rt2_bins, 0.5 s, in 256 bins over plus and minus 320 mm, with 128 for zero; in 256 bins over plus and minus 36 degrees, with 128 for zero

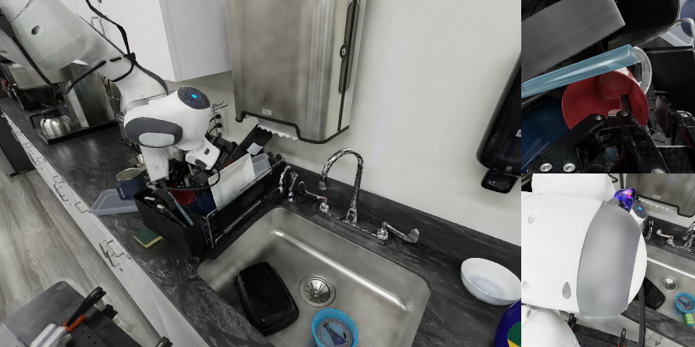R 513 102 176, 11 50 -86, 44 75 49, 30. Camera 77 -478 605, 73 46 -51, 51 -86 -4

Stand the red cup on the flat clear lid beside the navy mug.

0 128 128 128 128 127 128 255
